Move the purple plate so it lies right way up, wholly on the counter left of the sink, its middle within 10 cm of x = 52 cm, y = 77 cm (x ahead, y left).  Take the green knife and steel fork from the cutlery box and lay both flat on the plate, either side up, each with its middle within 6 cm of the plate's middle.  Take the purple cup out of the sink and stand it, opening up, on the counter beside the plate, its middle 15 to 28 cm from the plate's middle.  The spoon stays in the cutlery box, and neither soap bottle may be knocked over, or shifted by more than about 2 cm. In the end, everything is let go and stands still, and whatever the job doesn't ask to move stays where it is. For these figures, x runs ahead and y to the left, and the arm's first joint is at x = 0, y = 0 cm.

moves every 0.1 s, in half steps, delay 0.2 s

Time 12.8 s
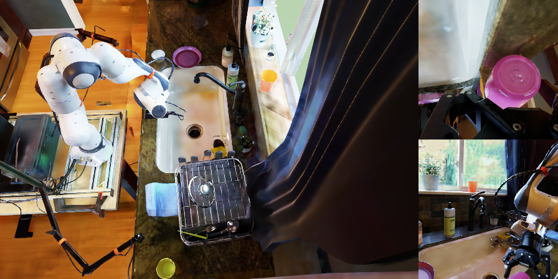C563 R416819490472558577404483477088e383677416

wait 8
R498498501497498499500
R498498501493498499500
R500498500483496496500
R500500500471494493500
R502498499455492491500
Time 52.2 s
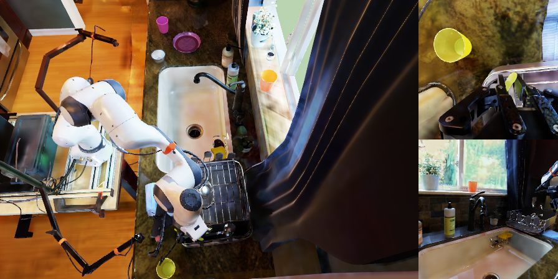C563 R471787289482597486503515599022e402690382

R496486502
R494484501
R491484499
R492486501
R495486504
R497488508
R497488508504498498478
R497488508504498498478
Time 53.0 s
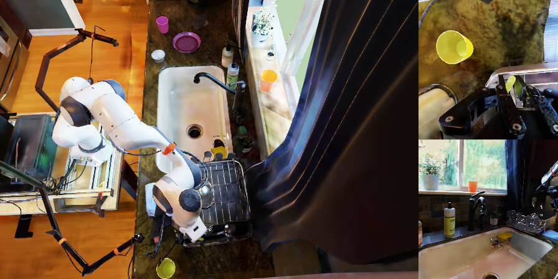C563 R470787288482597485503515599022e402690382

R497486508504498498481e489492500
R498490510504498498489
R499490507504498498495
R499490507504498498495
R499490507
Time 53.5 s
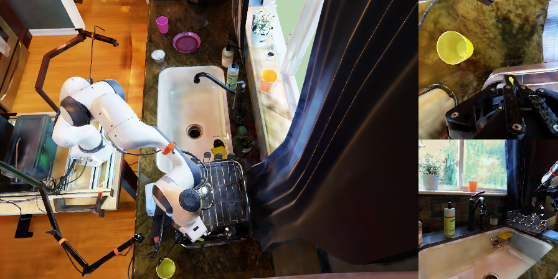C563 R470786288482597486503515599004e402690382

R499490507
R499490507
R499490507
R499490507
R499490507
R498492505
R500492504
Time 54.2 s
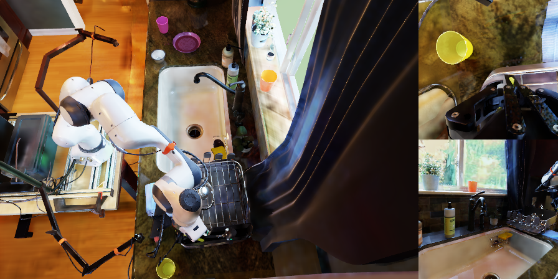C563 R470786288482597486503515599004e402690382

R500492504
R500494504
R502496504
R502498504
hold
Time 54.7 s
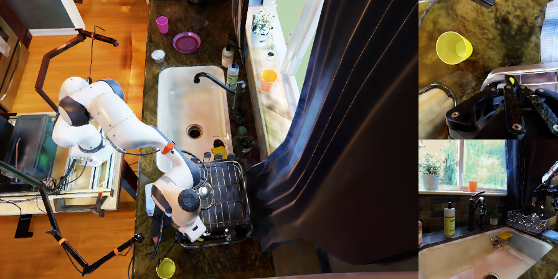C563 R469785289482597487502514599003e401689381

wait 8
R503500501
hold
R503496501
R505494502
R503490503
R503486503
R503484503
R504484505
R503486503
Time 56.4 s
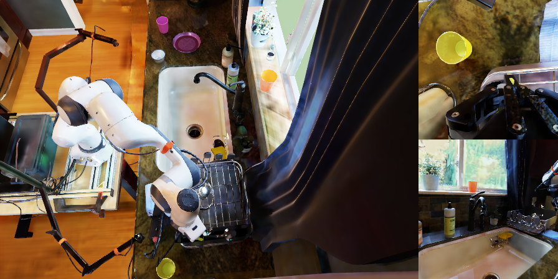C563 R469784289483598487502513599003e401689382

R503488503
R503490501
R503492501
R503492501
R503492501
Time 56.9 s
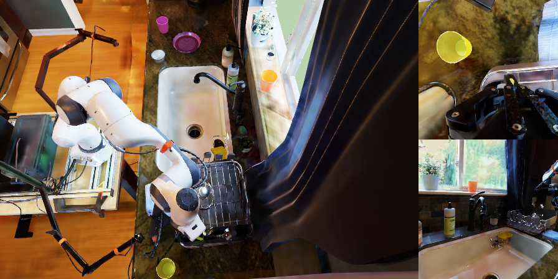C563 R469783289483598487502513599003e400688382

R503492501
R502494499
R501496497
R500498496
R500500496
R500500496
R500502496
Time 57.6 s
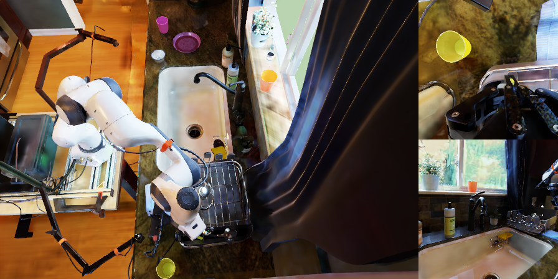C563 R470782290483598488502513599003e400688382

R498502496
R498502494
R498502494
R498504494
R498506494
R498508494
R498510494
R499514494
R499518494
R499520494
R501522493
R501522493
R501520493
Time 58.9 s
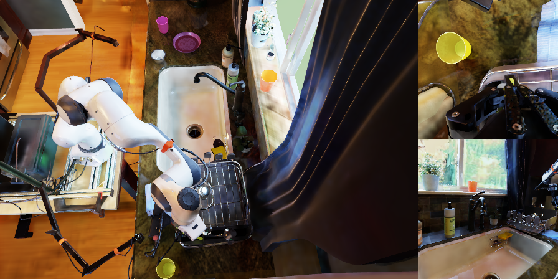C563 R469783290482598488502513599003e401689382

R503518492
R503516492
R504514494
R502514495
R504512494
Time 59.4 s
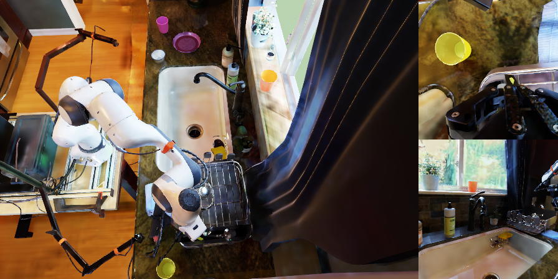C563 R469785290481597487502513599003e401689382

R502512495
R501510497498500496514
R500506500501500497507
R499502503501500497506
R500500504
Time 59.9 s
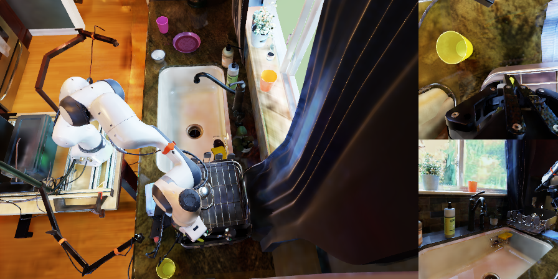C563 R469786288482597486502515599008e402690382

R501500506
R501500508
R501500508
R501500508
R501500508
R501500508
R501500506
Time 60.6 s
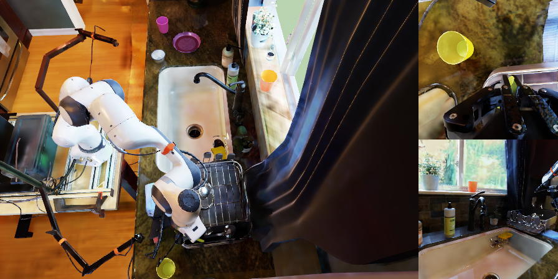C563 R469786288482597486502515599010e402690382

hold
hold
hold
hold
hold
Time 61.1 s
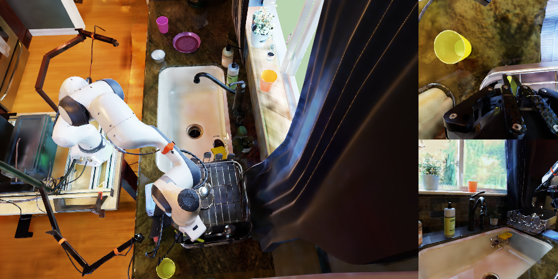C563 R469786289483598487502514599010e401689382

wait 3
R499498498
hold
R497494499
R495492498
R491490499
R488490498
R485490500
R485492500
R485494500
R485494500
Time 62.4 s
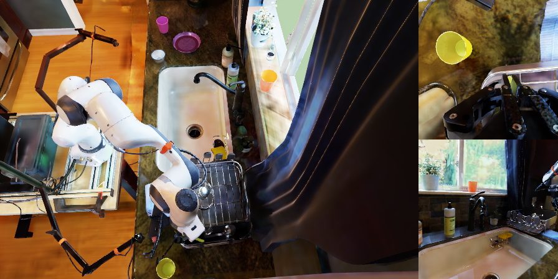C563 R469785289484598487503514599010e400688382

R486496497
R488496497
R490498496
R490498496
R490498496498498505490
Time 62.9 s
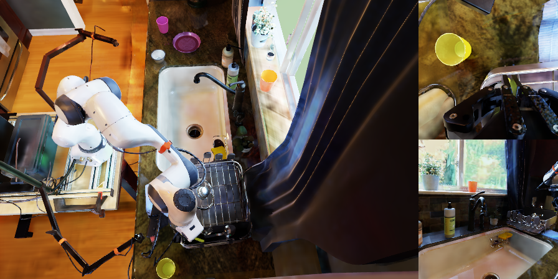C563 R468784289484598488504513599010e399688382

R490498496498498505490
R492496497497498503492
R496498500
R496498502
hold
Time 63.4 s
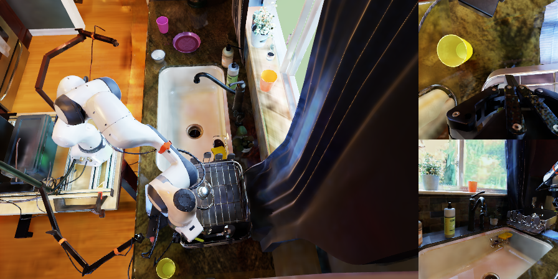C563 R467784289483598487503514599001e399688382

hold
hold
hold
hold
R498498501
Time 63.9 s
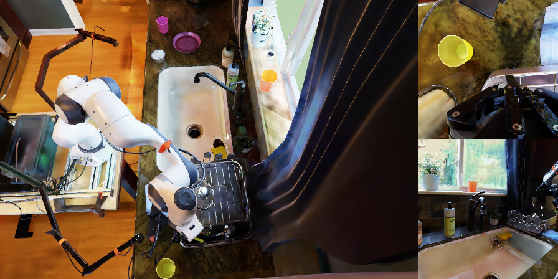C563 R467784289483598486502515599001e399687382

R497494499
R494482501
R490472502
R486452504
R484436509
R487414510
R489398509
R495382509
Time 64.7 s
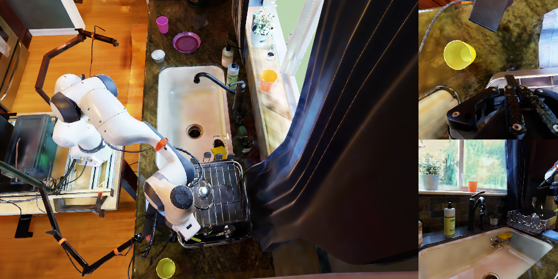C563 R464778288483597485502515599001e396685383

R499370507
R500372522
R502378536
R498398566
R494414592
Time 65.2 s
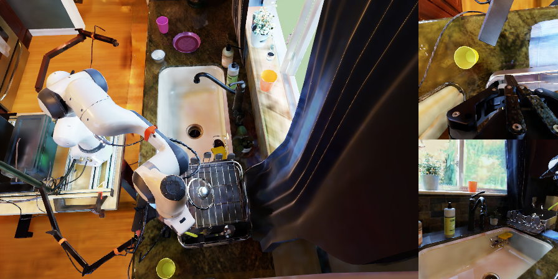C563 R461757291483598486502514599001e388680385

R484440626
R477460655
R470478669
R465486674503504497499
R465488652502504495498
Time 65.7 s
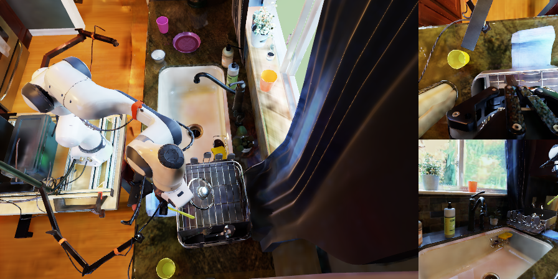C563 R459744309481597485500515599001e375675389

R468490629500504496498
R476492591500506496498
R482492564498506496499
R491494534499506498498
R496494517497506499499
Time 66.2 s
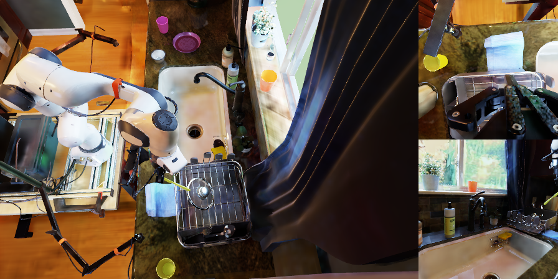C563 R454743333482598487500513599001e357671391

R501494508497506499499
R504492505497506499498
R506492504497506499499
R508490503497506499499
R508490503
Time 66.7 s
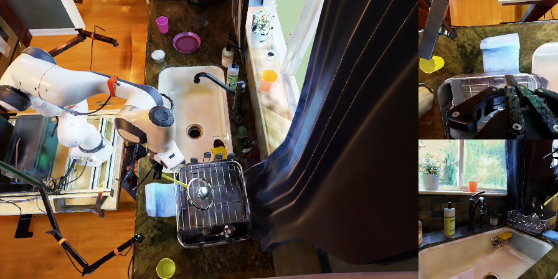C563 R452743336483598487501513599001e353671391

R505492502
R504492498
R503494497
R500496496
R500498496
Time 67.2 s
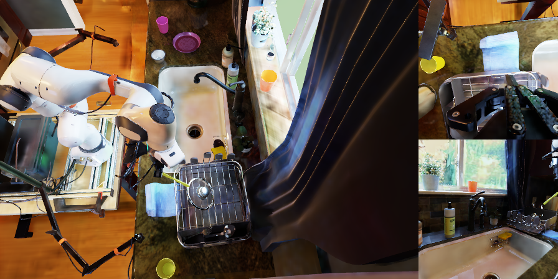C563 R453742337483598486503514599001e353671391

hold
hold
R501502497
R501504497
R501502497
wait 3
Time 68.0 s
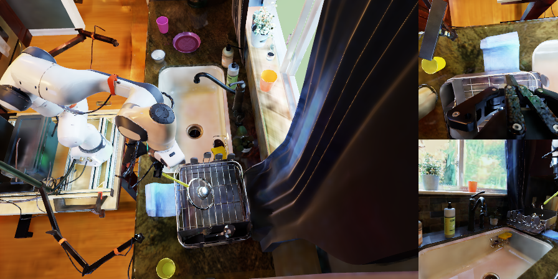C563 R453742337483598486503514599001e354671391

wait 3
R498502512
R498502520502496499498
R495504550506494499498
R492506577508492499498
R486510621512490497498
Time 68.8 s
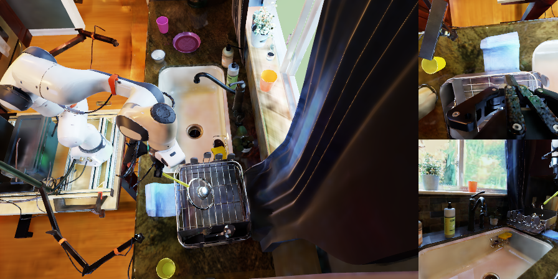C563 R453742337482597486503515599001e354671391

R482514656516488496498
R473516687519488494498
R468516705519486494498
R464518711521486493498
R462518712521486493498
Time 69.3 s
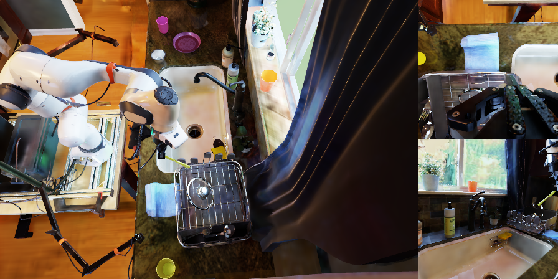C563 R453743363482598491493507599001e348671392

R461520710522486495498
R460520708522486495498
R463520705522488495498
R467522703521488493499
R471522702521488493499
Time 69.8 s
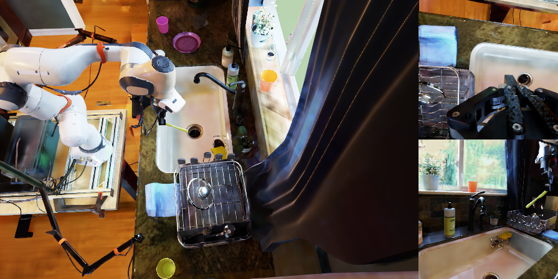C563 R449745398483599500482497598001e341671393

R473522701521488493498
R473520701520488496499
R474520700520490496498
R479520700520490496498
R481522701520490496498
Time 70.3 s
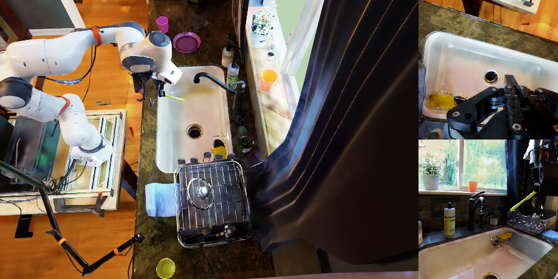C563 R443747439484598510469485594001e342671394

R483522701521490498499
R483520701519488498498
R488516701520488500499
R489514705520490500498
R492512706520490500498
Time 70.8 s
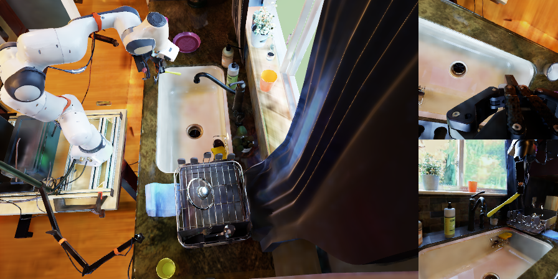C563 R439751472484597518460477589001e348671399

R493512707520490500498
R497518703520488500498
R504526698522488501498
R523546686524484501498
R537562673527482502498
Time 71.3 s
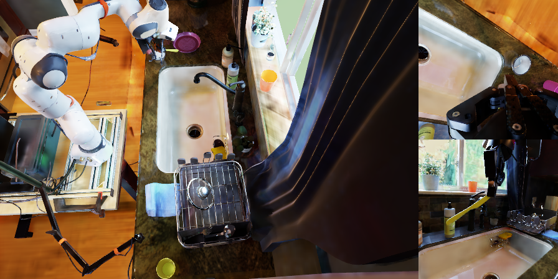C563 R435754509482595527450467580001e361671410

R560588657530476500498
R576606644532472499498
R591624633536468498498
R600634627536466498498
R605638623539466499498
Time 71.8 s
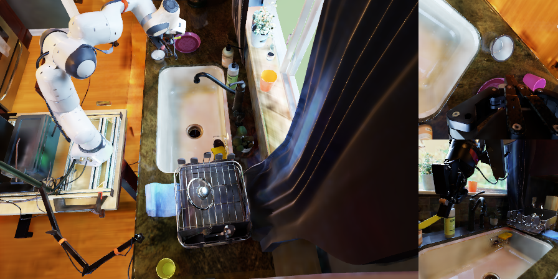C563 R442768537477589539439455566001e379679425

R609638623540466498498
R605630618539470499498
R597624615536472498498
R579610603532478497498
R563596591526480500498
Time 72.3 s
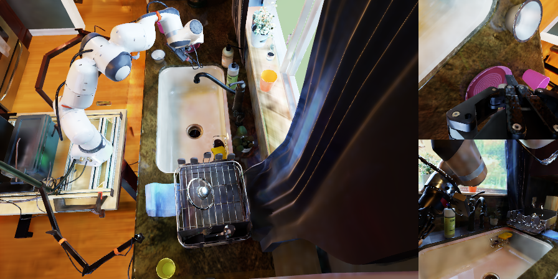C563 R458794555467580550427445541001e401700440

R542576573520486500498
R527560558515490500498
R516542543510494498498
R506530534506496498498
R500518526
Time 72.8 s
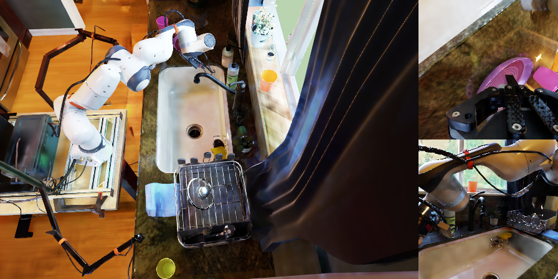C563 R468812566462574556424441526001e413724448

R496512521
R493506518
R493504514
R492502512
R491502510
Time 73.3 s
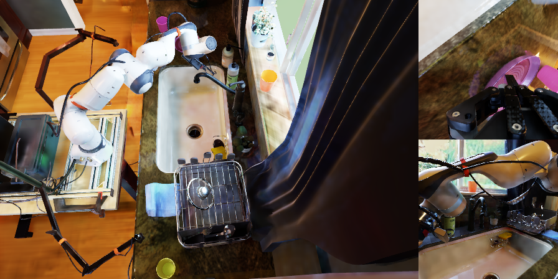C563 R470816569462572558424440525001e414730450

R491502508
R491502508
R491504508
R495504504
R500504500
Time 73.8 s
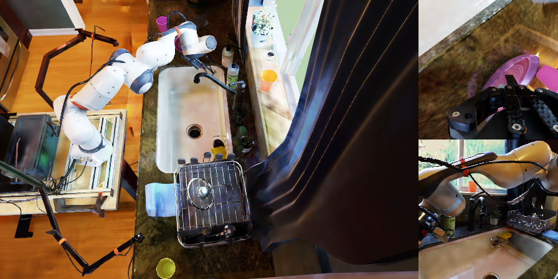C563 R468815570462572558424440524001e414730451

R505504496
R505502496
R503502497
hold
hold
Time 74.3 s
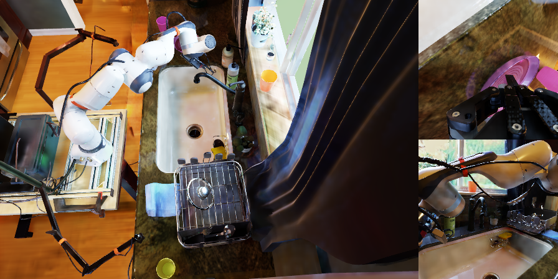C563 R468816570462573557423441524001e414730451

hold
R500500500500500500514
R499500498500500500513
R500500500500500500511
hold
R503494497
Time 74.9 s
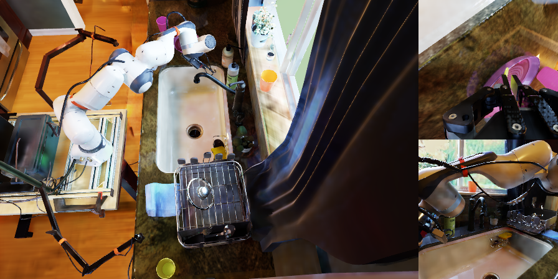C563 R468816570462573557423441524015e414730451

R504488494
R504472485
R503456477498502501500
R485426461496506500500
R465404443493510499500
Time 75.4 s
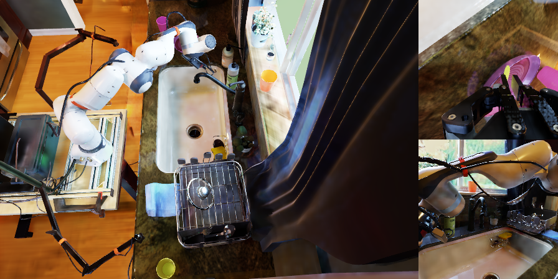C563 R469815570463573557423442524014e413729451

R425380426486520497500
R393366413481528497500
R353360395476536495500
R325362381473542494500
R325386349471544493500
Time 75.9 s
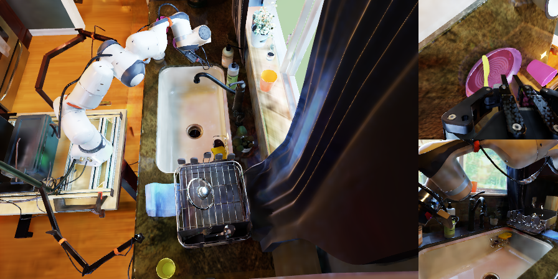C563 R465797565469576557422446531014e406710445

R332420315468544496500
R374462275469540498500
R421478258472538495500
R475484243477534492506
R507486236482530493505
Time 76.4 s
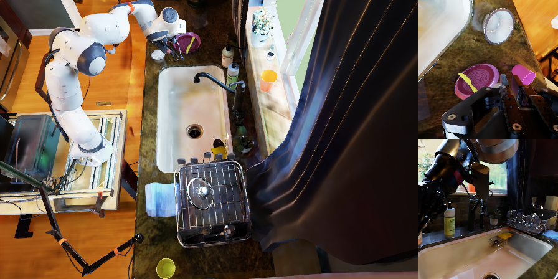C563 R440773542485586550429456555014e377679426

R525492233486528493506
R530496233487524495500
R528496238487520495505
R524496244487518495500
R524494251490516496505
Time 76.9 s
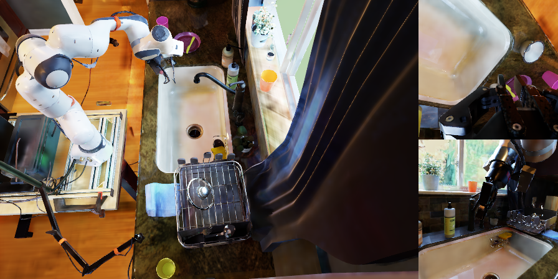C563 R448771502496590543437464569022e360671408

R522494256490516496500
R524494259490516496500
R525494263489514494500
R528494269490514496504
R528494271490514496500
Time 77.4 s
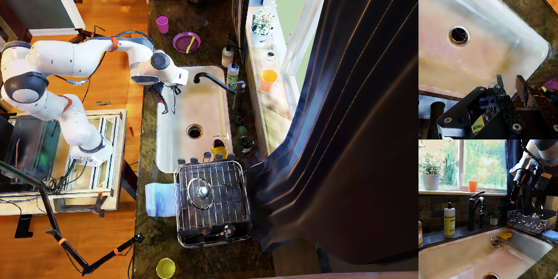C563 R458769455504593537445471579027e348670397

R532496273490514496506
R537494276490514496500
R542492278490514496505
R549492277488514498500
R553494277488514498500
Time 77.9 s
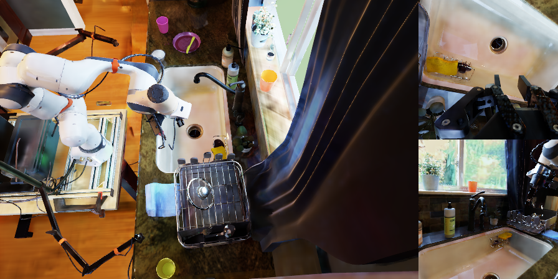C563 R467768410512595530453479586034e345671393

R558498275487514499500
R561500276487514501504
R562500273487512501500
R567500274487512501506
R569500275489512500500
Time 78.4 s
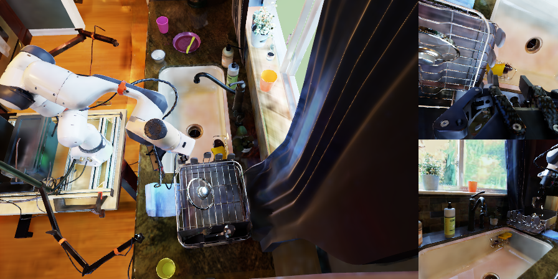C563 R476766366519596521463487592039e355671392

R575500277491514499505
R578502275493514499500
R578504284493512499500
R574506292494512501500
R568510323494510501500
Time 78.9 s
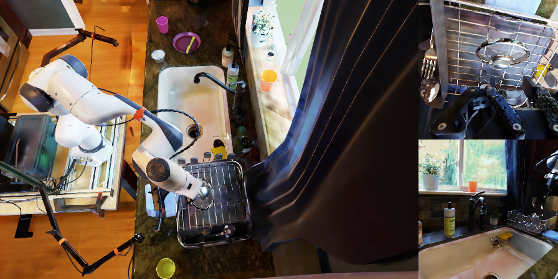C563 R486763319524597510474496596046e379677388

R563510351496508500500
R551510396
R540506426
R530504459
R522502480
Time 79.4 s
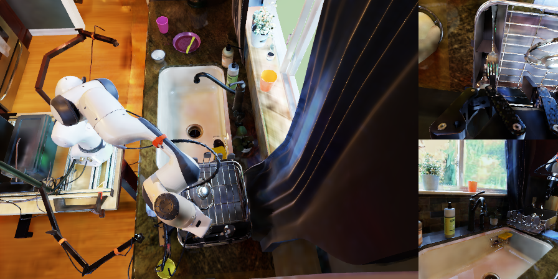C563 R493764293523597504480501598046e397687380

R517502493505500496500
R513502499507500495500
R510502502507500495500
R507502501507500495500
R506504499505500496500
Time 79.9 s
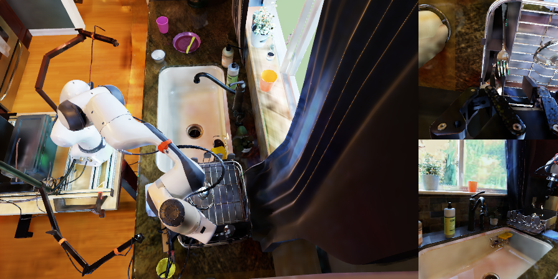C563 R495764289523597503479502598046e401691377

R504504500
R503502501
hold
hold
hold
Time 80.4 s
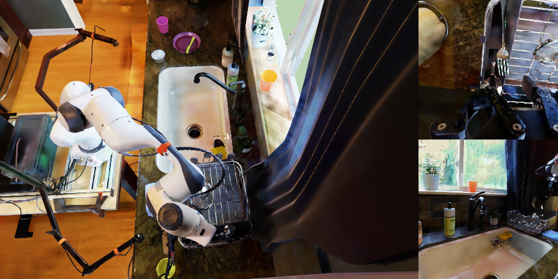C563 R496764289524597505480500598046e402692376

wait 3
R501506502
R501510502
R505526502499500503500
R508538503
R512554503500500504500
R516564502
R517568499497500503500
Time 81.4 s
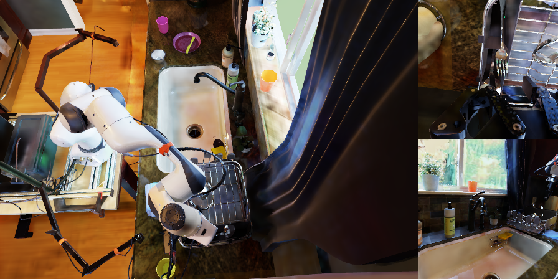C563 R497767290523597506479499598046e403693376

R520570496
R517562495
R516554496
R511542495
R508532494
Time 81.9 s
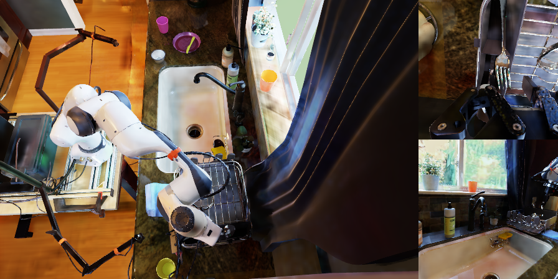C563 R499779291520598507479498598046e407697375

R507522495
R505516496
R502510495
R500506496
R500504496497502497460
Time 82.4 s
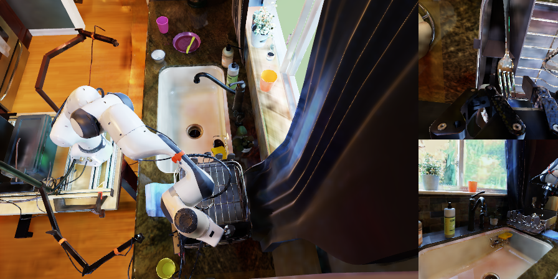C563 R501784291520598506479498598046e408699374

R500504496497502497460
R501504497497502497460
R500504500497502499466
R499502503497502499474
R497502503500500500475
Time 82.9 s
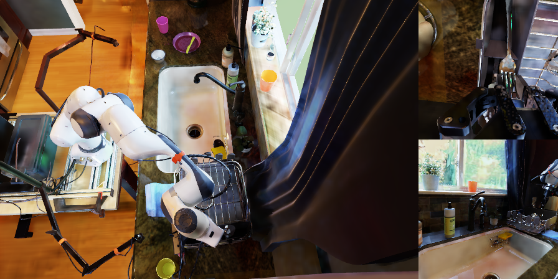C563 R501784290521598505479499598026e409699374

R498498505500500500475
R501492506
R506474508
R510458509
R515424511
R517396508
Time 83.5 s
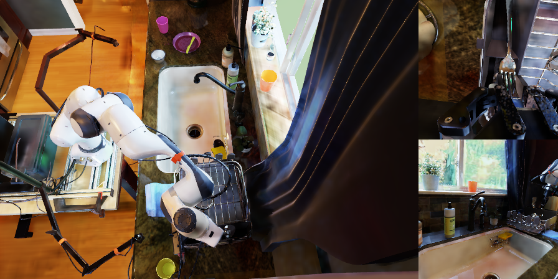C563 R501784290522598504479500598025e408698375

R514364512
R506346508501504506490
R493344520499504507490
R481350532499504509490
R471374554499504509490
